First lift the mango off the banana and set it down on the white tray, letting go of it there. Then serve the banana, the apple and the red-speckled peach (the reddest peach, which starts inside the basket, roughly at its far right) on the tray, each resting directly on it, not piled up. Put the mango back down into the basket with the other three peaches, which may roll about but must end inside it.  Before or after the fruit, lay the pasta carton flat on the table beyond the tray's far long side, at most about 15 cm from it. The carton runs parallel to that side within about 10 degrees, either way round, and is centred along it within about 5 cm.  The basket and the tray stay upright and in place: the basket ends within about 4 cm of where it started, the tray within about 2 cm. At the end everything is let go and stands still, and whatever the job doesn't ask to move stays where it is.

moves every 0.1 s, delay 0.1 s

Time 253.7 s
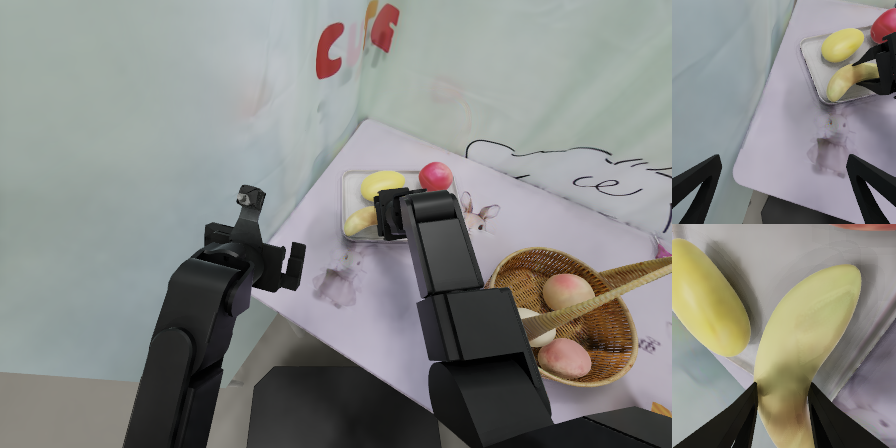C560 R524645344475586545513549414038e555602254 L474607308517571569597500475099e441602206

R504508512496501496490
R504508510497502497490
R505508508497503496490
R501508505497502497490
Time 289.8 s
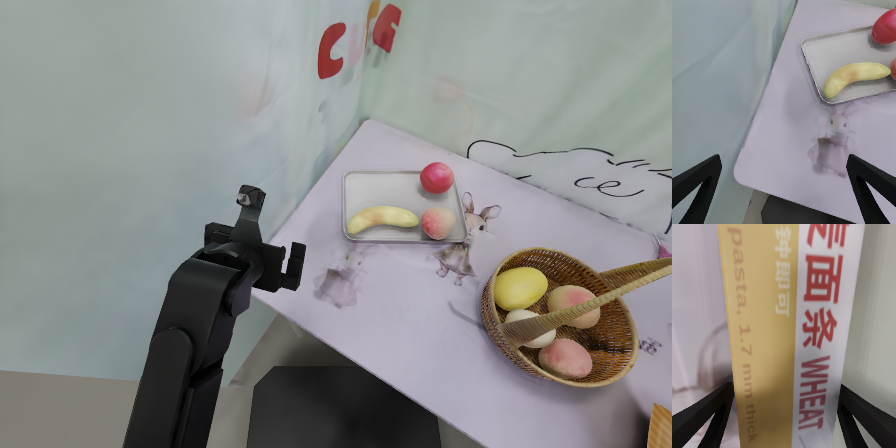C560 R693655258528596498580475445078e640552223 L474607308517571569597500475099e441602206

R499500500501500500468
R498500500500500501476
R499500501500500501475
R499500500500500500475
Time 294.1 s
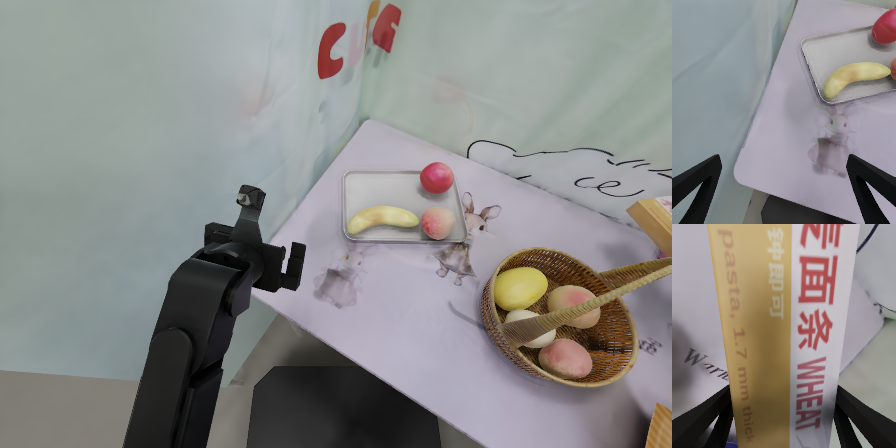C560 R660619306526596511593472525071e646534232 L474607308517571569597500475099e441602206

R461485543506476503490
R460485542506477503490e495515514
R456486541505477504490
R454484541506478505490
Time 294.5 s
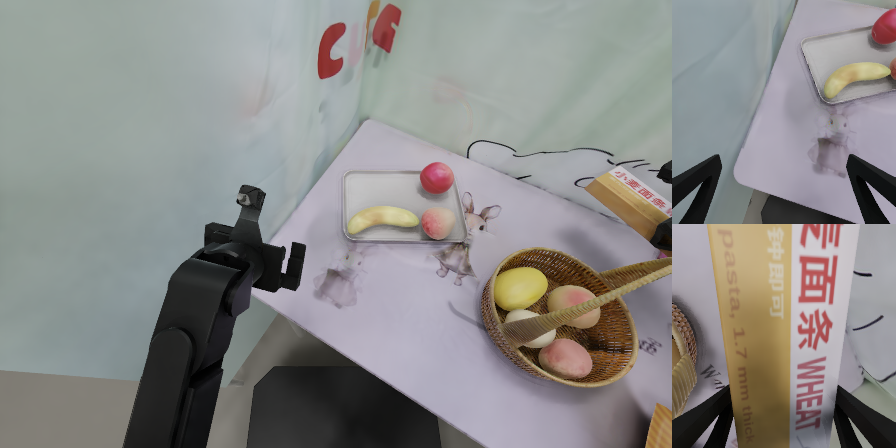C560 R649614318518596522582473550071e645536236 L474607308517571569597500475099e441602206

R452482542506478505490
R451484538504478504490
R449485537503479504490
R448485537503480504490
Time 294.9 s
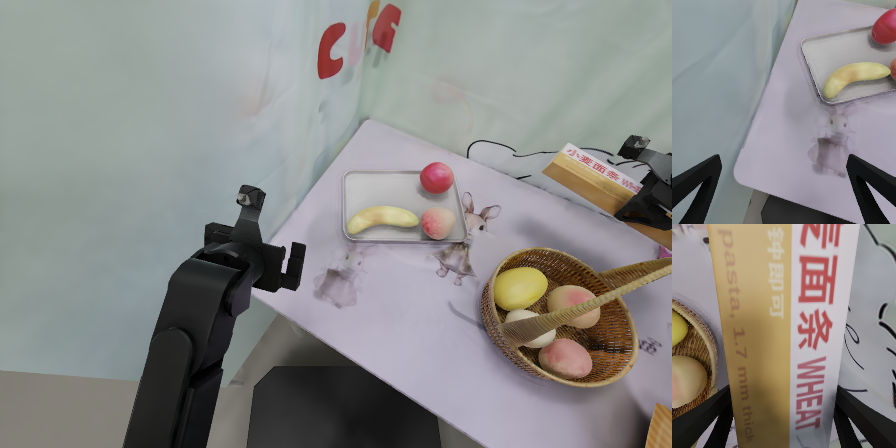C560 R631608330503595530565475572071e642541244 L474607308517571569597500475099e441602206

R446488539501481504490
R444490539500481504490
R443492542499484502490
R443493542498485501490
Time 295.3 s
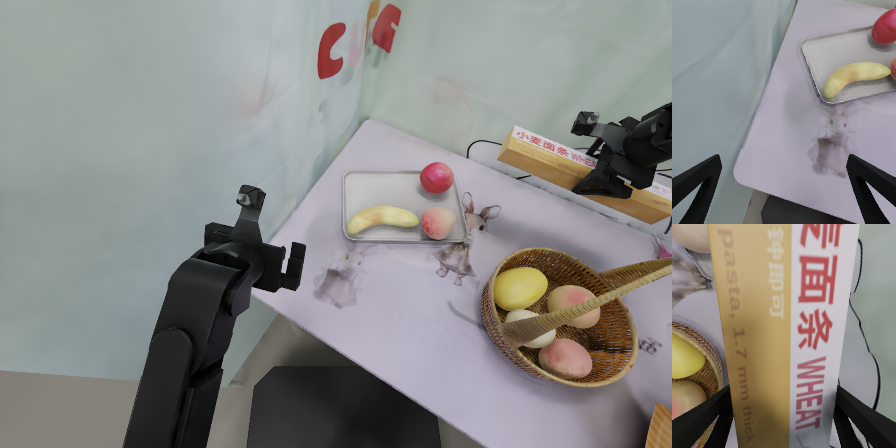C560 R611604343491595529544478587071e635546259 L474607308517571569597500475099e441602206

R439496543497486501490
R439498544496488499490
R438500545495490497490
R438501547495492496490
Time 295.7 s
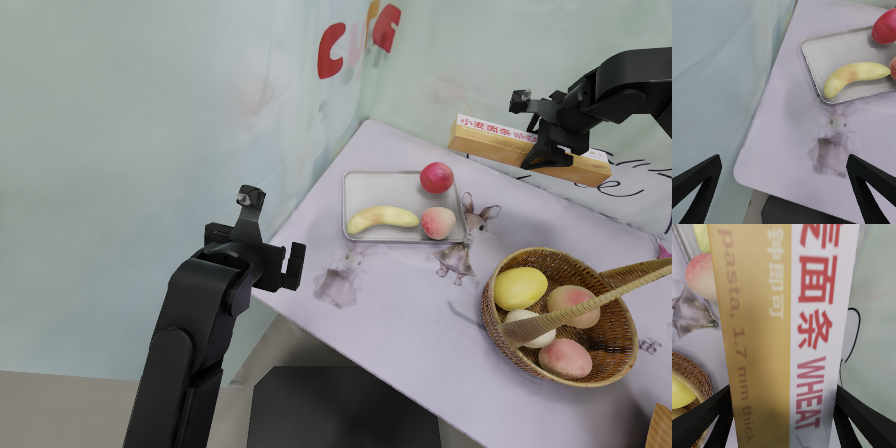C560 R586605359487597520526484595071e619549281 L474607308517571569597500475099e441602206

R435500543496493496490
R433498537496493496490
R431498526500492496490
R427496520505492498490
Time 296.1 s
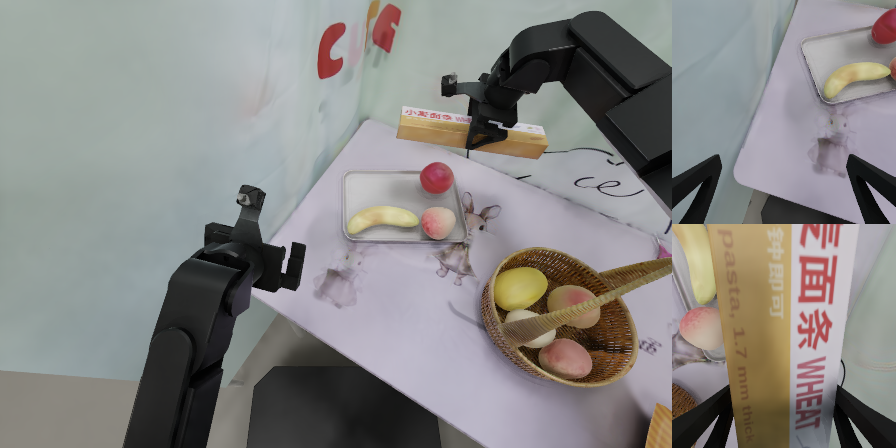C560 R565607371490599514519488598071e602548298 L474607308517571569597500475099e441602206

R433496509508491500490
R439494503509490500490
R447495498508491500490
R453496497507492500490
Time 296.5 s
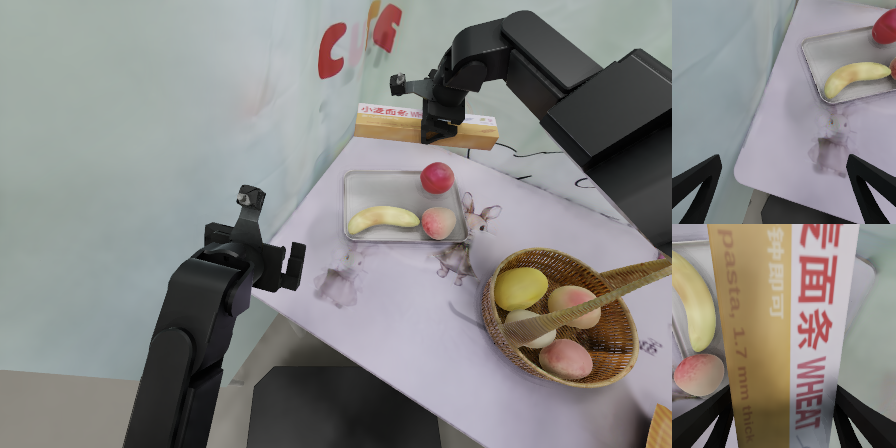C560 R543607374488597522511479597071e591551303 L474607308517571569597500475099e441602206

R467495498505493500490
R479494499503495500490
R489493501502497499490
R491494502502497499490
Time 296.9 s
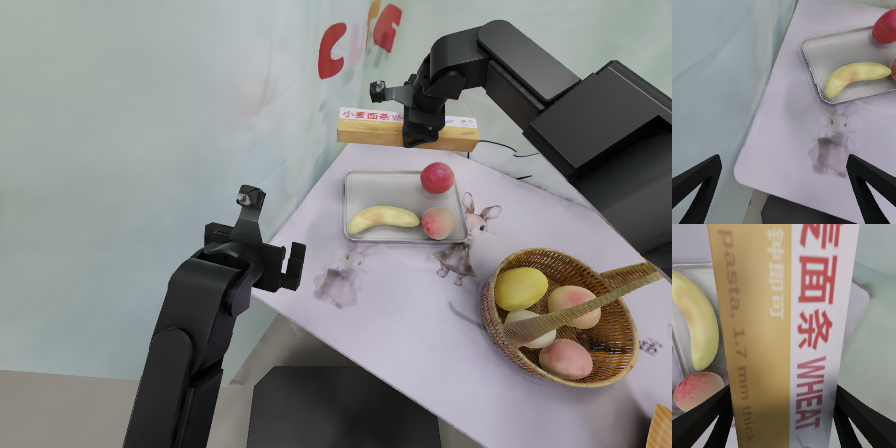C560 R537608373487596525508476597071e589553302 L474607308517571569597500475099e441602206

R490494502502497499490
R491494501502498498490
R491493502
R490494502
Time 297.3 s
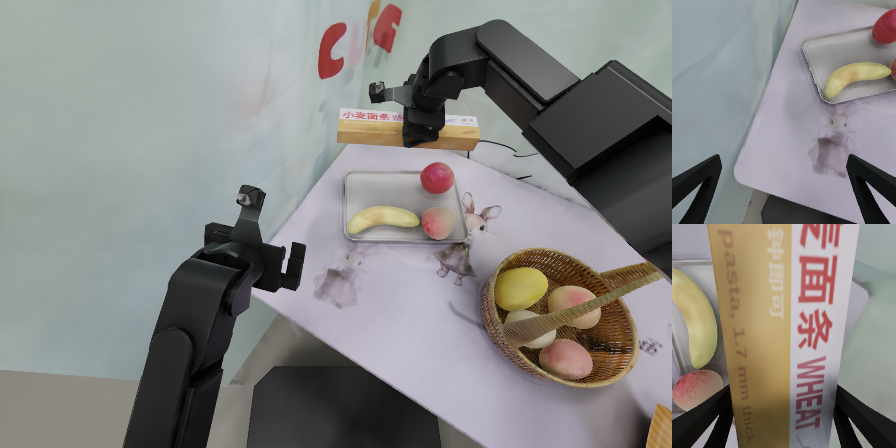C560 R536608373488596525507475597071e589553303 L474607308517571569597500475099e441602206

R494495502
R499495503
R502495503
R502497502
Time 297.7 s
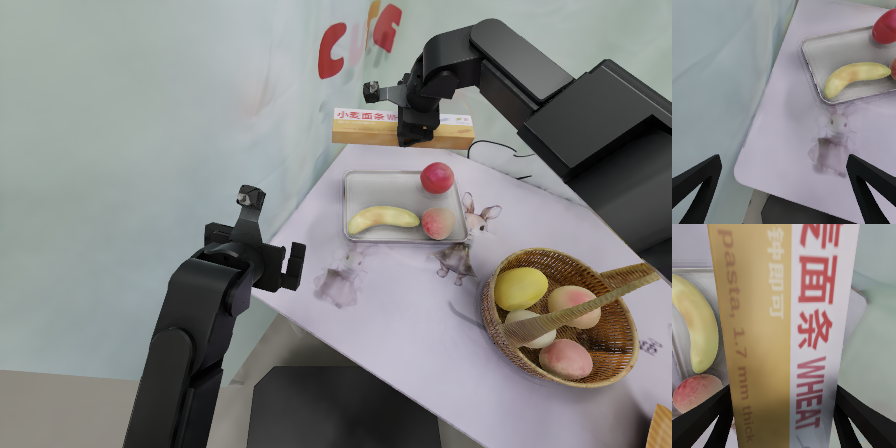C560 R535607373488596526505475597071e588553303 L474607308517571569597500475099e441602206

hold
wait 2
R501507500e501506500 L500507499e499506500
R501514500e500513500 L500514499e499513500
R500520500e500520500 L501520500e500520500
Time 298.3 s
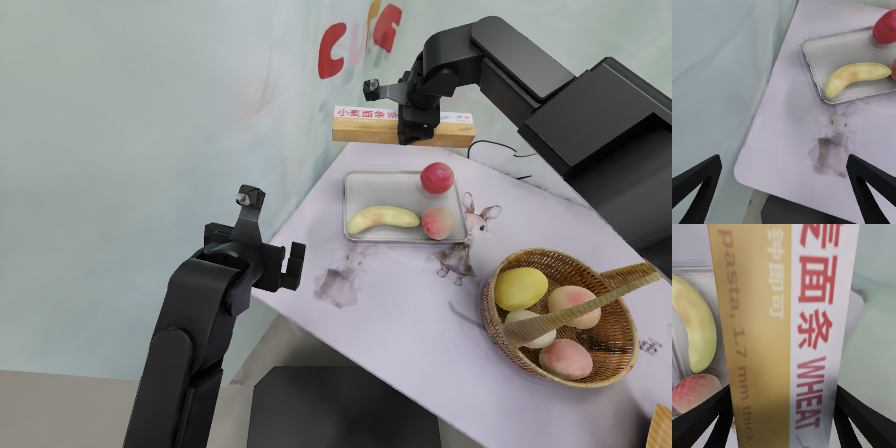C560 R535607373488596526506474596071e588553303 L474607308517571569597500475099e441603206

R500526500e500526500 L502526500e501526501
R501531499e500530500 L502531500e500531500
R501535499e500534500 L501535500e500535500
R500539499e501538500 L501538499e500539501
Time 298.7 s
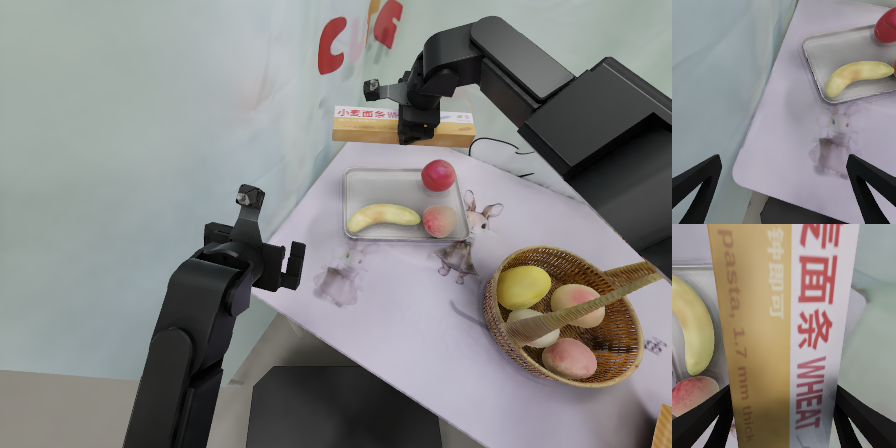C560 R540614374489596527507473596071e592560302 L478614310519570569596500473099e443610208

R498542497e501542500 L500542498e500543501
R497539495497500502490e501539500 L500538497e500541501
R498535494497500502490e503534501 L500532497e500539503
R500529497498501502490e504530502 L500527498e500537503
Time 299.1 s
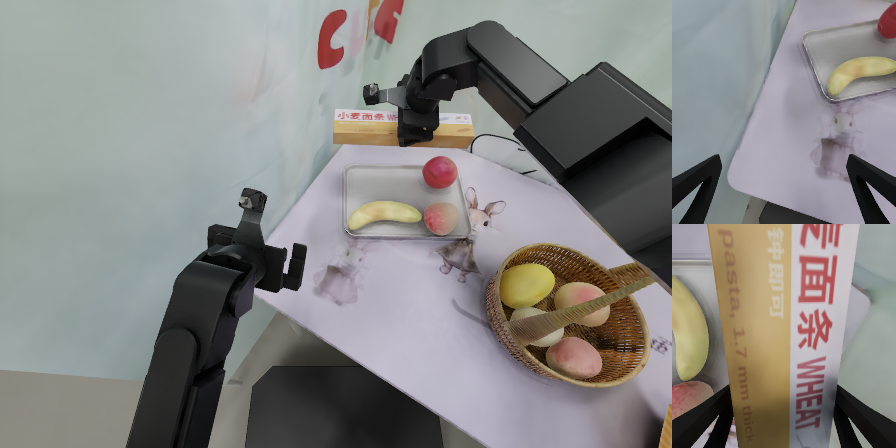C560 R536615374489595528505473596071e587560302 L474616309518570569597500474099e440609206

R500527498e504528502 L500524499e500535503
R500526498e504526502 L500522499e500533503
R500524499e503524502 L500520500e500531503
R501522500e503523502 L501519500e500529502
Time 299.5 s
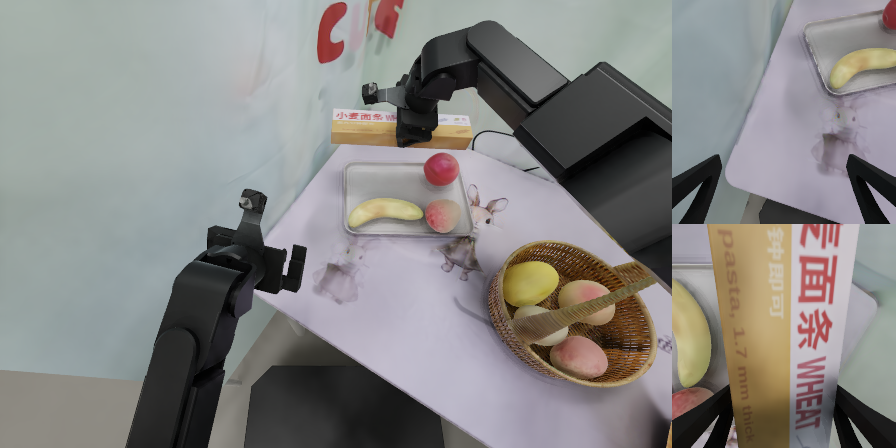C561 R533615371487596526505474596071e586561301 L473616306518571568597500475099e440609204

R502520500e503522501 L501519500e500527502
R503520501e503521500 L501518501e500525502
R502521500e502521500 L501517501e500523502
R502520500e501520500 L502516502e500521502
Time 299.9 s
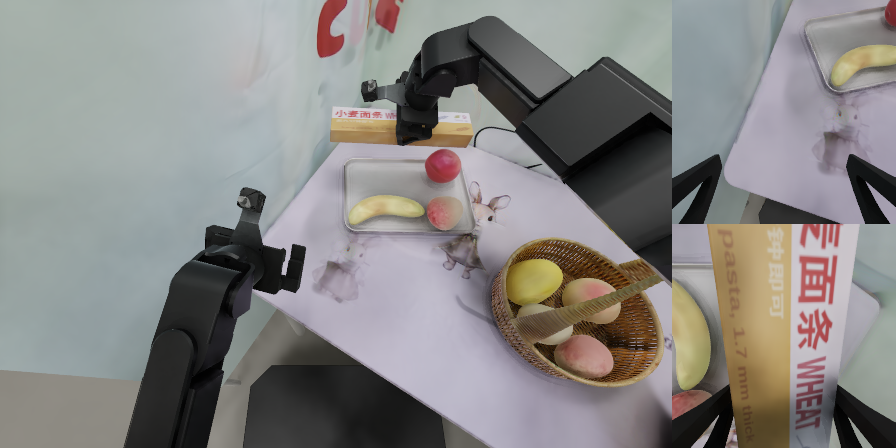C560 R535608371487596527505474596071e587554300 L474610305518571568597500475099e440603204

R502518500e501518500 L501514502e500519502
R502517500e501516500 L501512502e500517502
R502514500e501514500 L501510502e500515502
R502513500e501512500 L501508502e500513502
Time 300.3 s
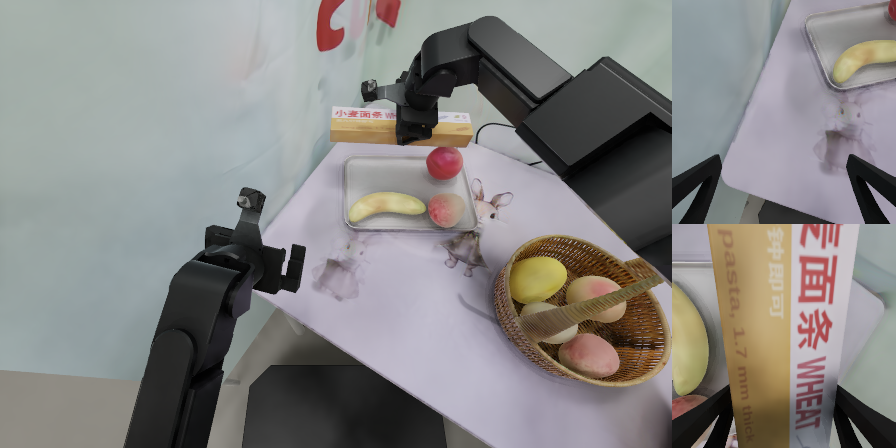C560 R534610371487596526504474596071e587556302 L474612305517571568597500476099e442606203

R502510500e501510500 L501506502e500511502
R502507500e501507500 L501504501e500508502
R503505499e501504500 L501502500e500505501
R503503499e502503500 L501502500e500504501
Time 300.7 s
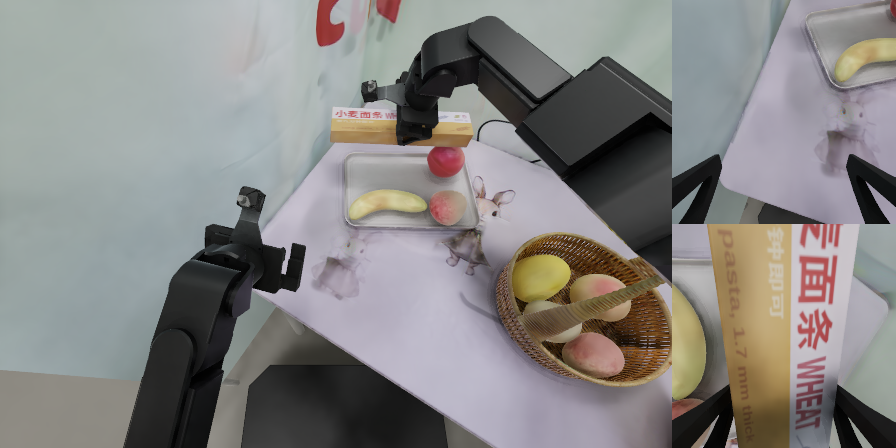C560 R534612371487596527504474596071e588558301 L474613305517571568597500475099e441607203

R502503499e501503500 Le500504501
R501503499e501503500 Le500504501
R501503499
R502503499
R502504499
R502504499
R502504498
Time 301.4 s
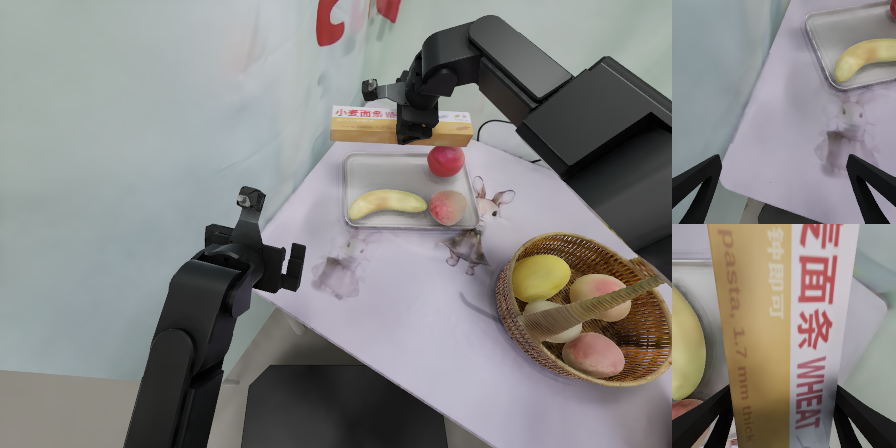C560 R534612371487595527505474596071e588558301 L474613305517571569597500475099e441607203

R501503499
R501502499
hold
B504498500
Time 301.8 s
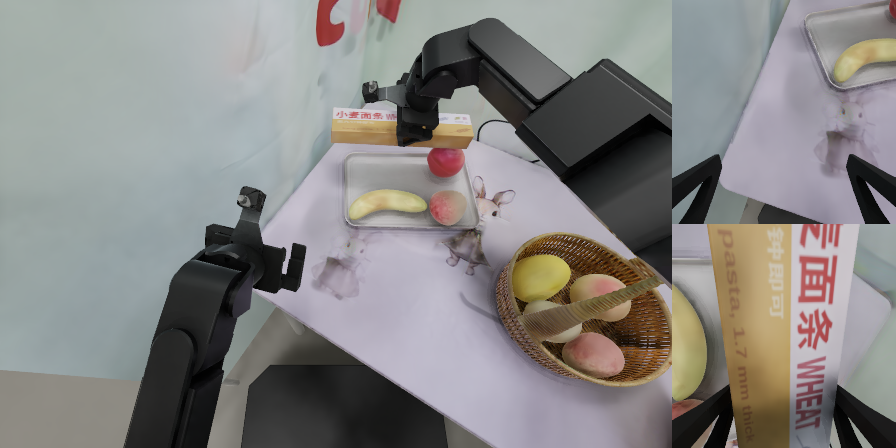C560 R535612371487596526505474597071e588558301 L475613305518571569597500475099e442607204

B509496500
B513494500
B517492500
B519492500
B519492500
B519492500
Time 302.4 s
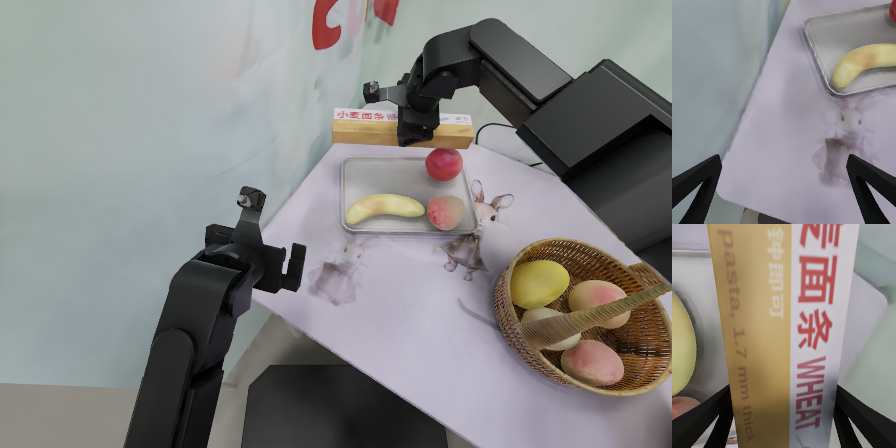C561 R535615371487596526505474597071e588561301 L474615306518571569597500475099e441610204

B519492500
B519492500
B519492500
B519492500
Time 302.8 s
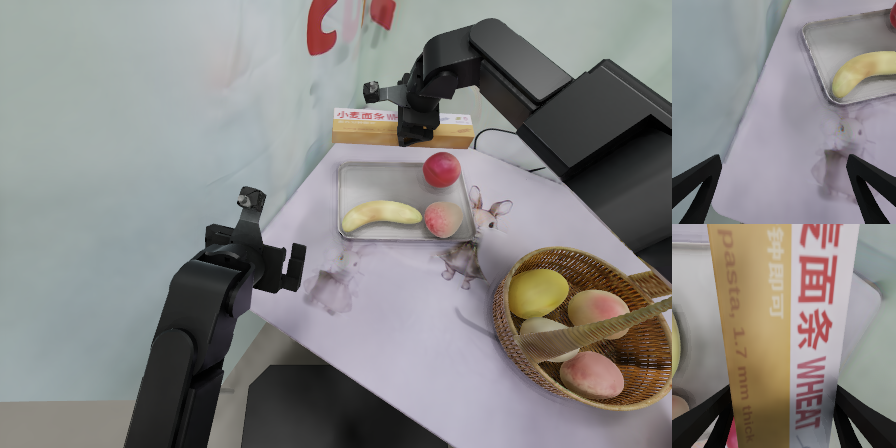C561 R536612370487596526506474596071e588558299 L474613305518571568597500474099e440607203

B519492500
B519492500
B519492500
B519492500
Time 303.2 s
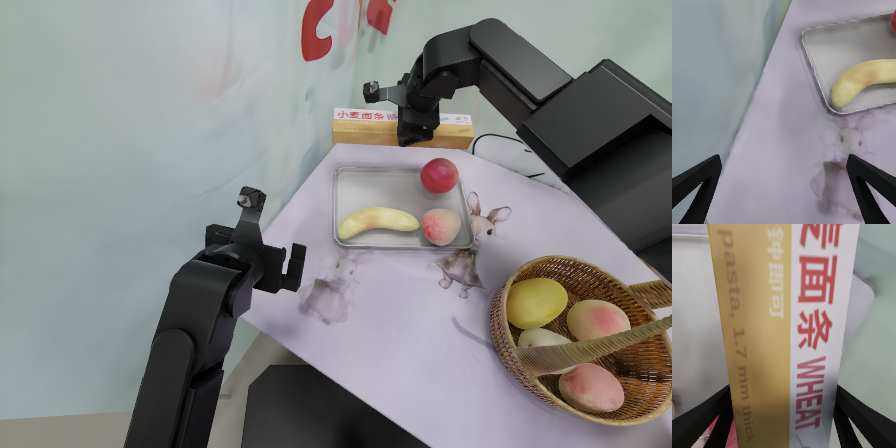C560 R536611376487596526505474597071e589557306 L476612310517571568597500475099e443606208

B519492500
B519493500
B519493500
B519493500
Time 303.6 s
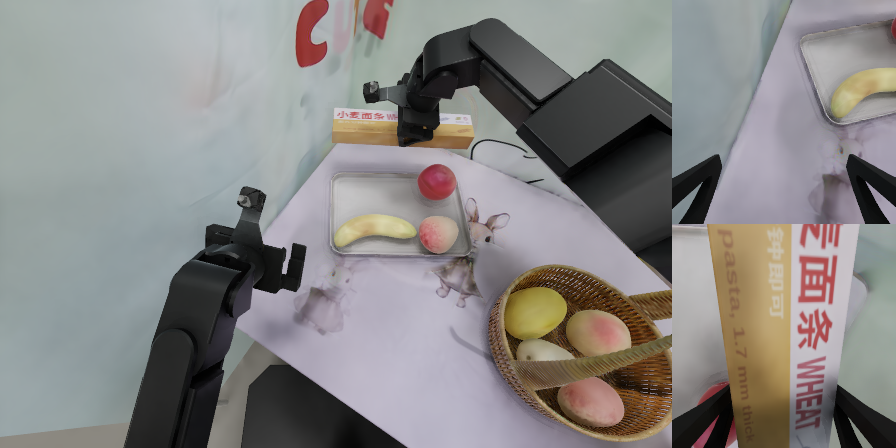C560 R535613373487596526505474597071e588559302 L474614308518571568597500475099e441608205

B515494500
B510496500
B506498500
hold
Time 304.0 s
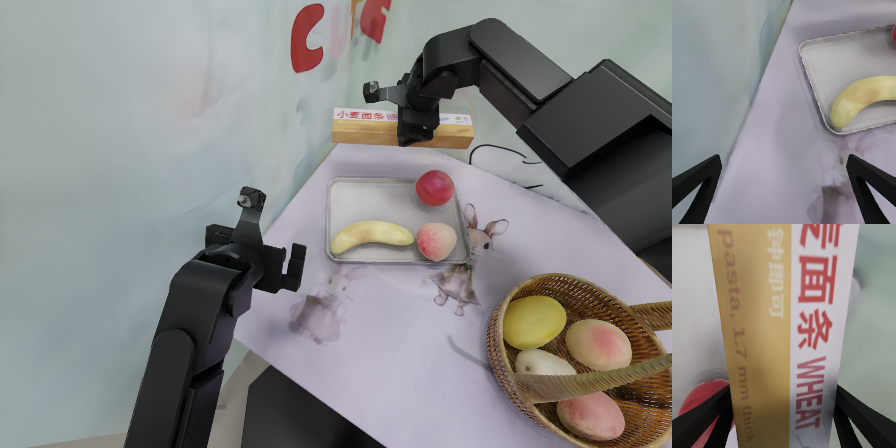C560 R536613372487596526506474596071e589558301 L475613307518571568597500474099e442607205

hold
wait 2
R500510502
R501519504
R508531505499502496490
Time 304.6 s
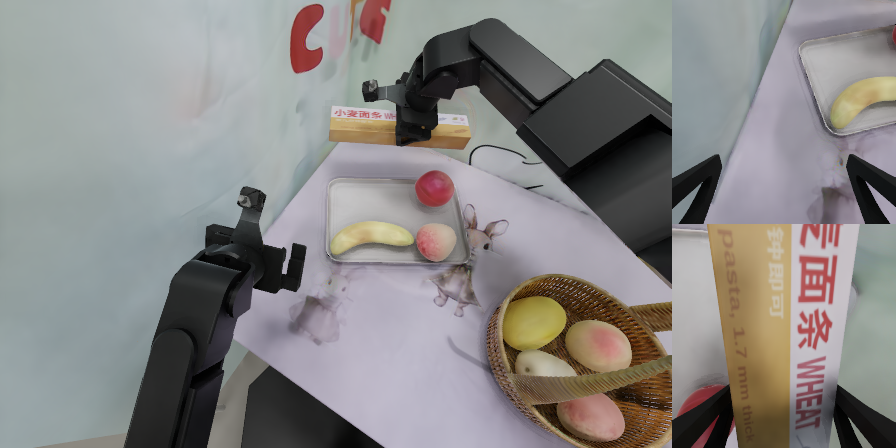C560 R535613373484595528506473596071e588558301 L475613307518571568597500474099e441607205

R507537503498502496490
R502537502498501497490
R501536502498500498490
R503534502498500497490
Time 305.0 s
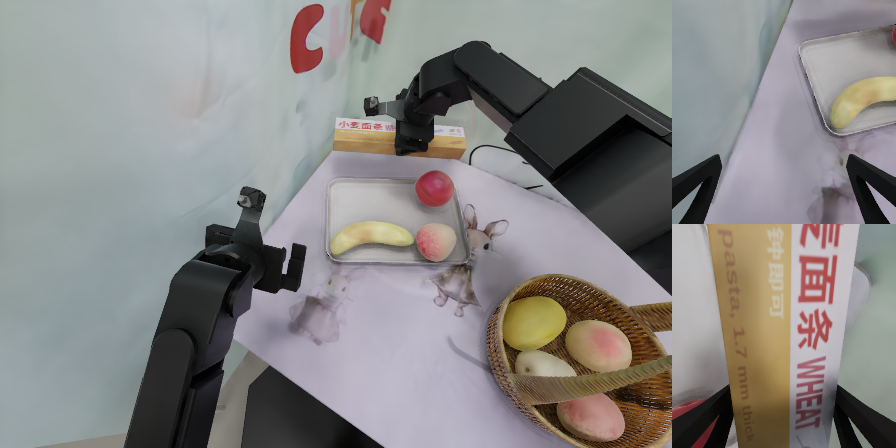C560 R536625375484595527507474596071e584559303 L475613307518571568597500474099e441607205

R506531502498501496490
R506525503499501497490
R505521504500500497490
R504516504500500497490
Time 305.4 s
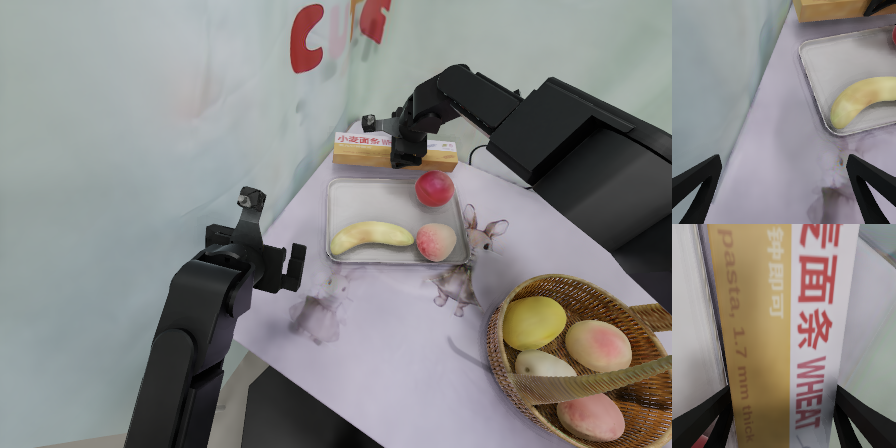C560 R537635375485595526508475597071e580559304 L475613307518571568597500474099e441607205

R504513503500500496490
R504510504501500497490
R504508504
R505507504500500497490
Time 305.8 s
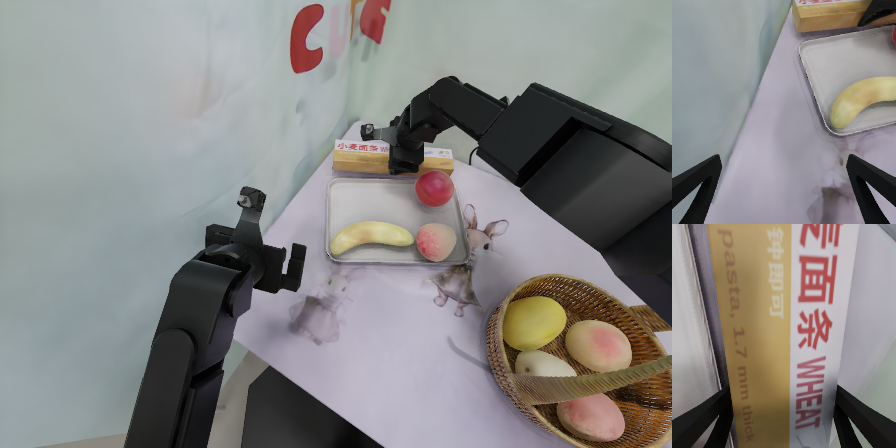C560 R537640375485595526508475597071e576559305 L475613307518571568597500474099e441607205

R504507503500500496490
R504504504501500496490
R504504503
R504503502
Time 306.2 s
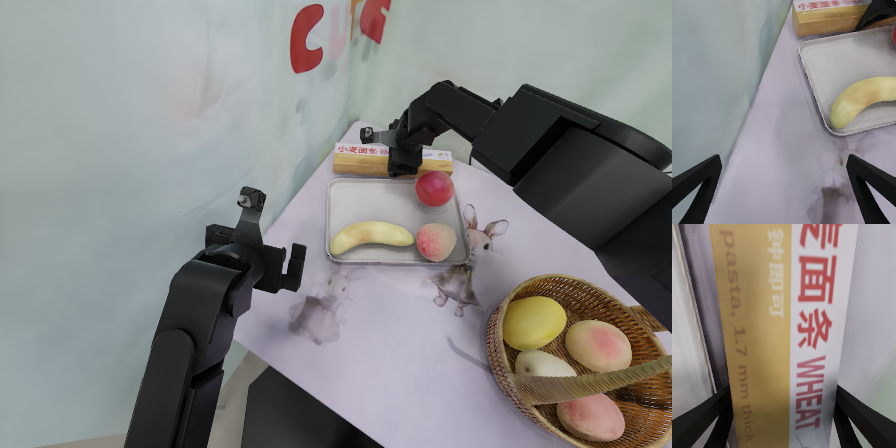C560 R537642375486596526508475597071e574559305 L475613307518571568597500474099e441607205

R503502502
R503502502
R503502502
R502501502
R502500502
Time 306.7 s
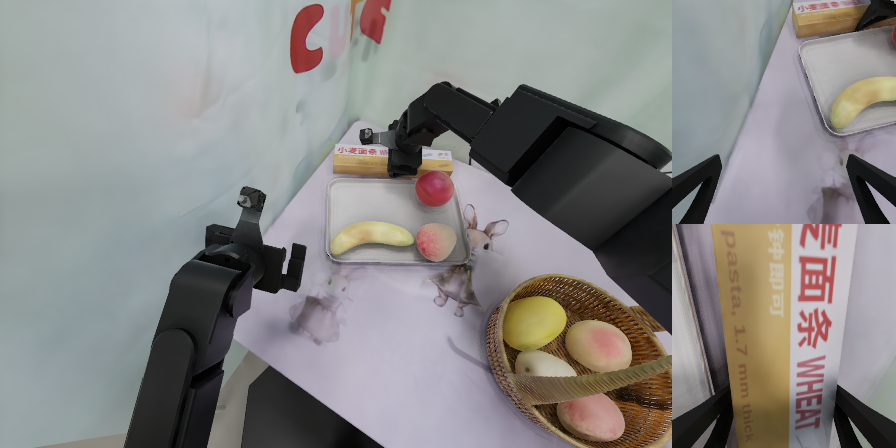C560 R537643375487596526507475597071e574559306 L475613307518571568597500474099e441607205

R502499502
R502499502
R502499501
hold
hold
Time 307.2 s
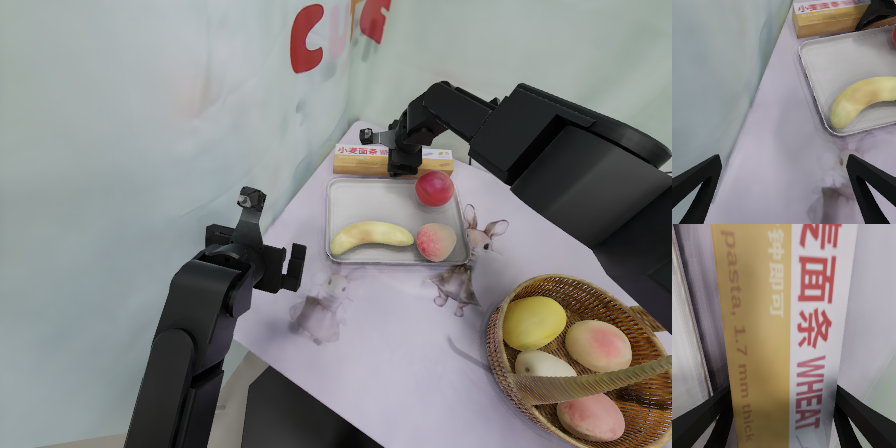C560 R537643376488596526507475596071e573559306 L475613307518571568597500474099e441607205

R502501500
R502502500
R502503500
R501503500
R501502500
R500502500500500500514
R499501500500500500510
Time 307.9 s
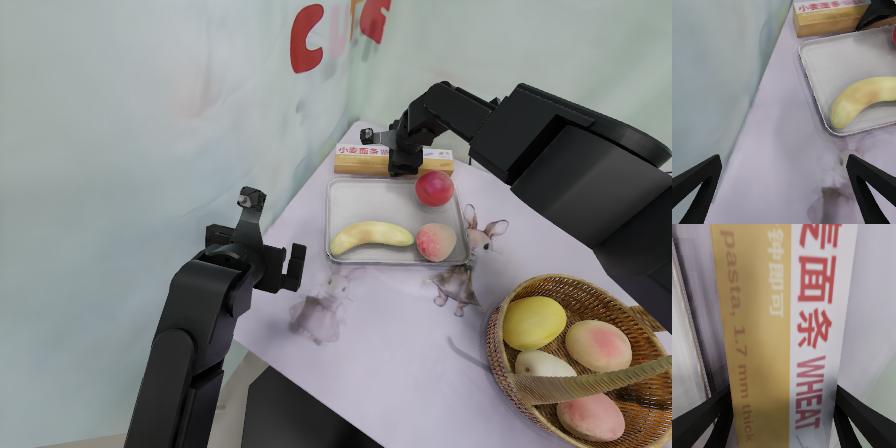C560 R537643376488596526507474596071e573558306 L475613307518571568597500474099e441607205

R499501499500500500509
R498506495
R498507494
R499507495
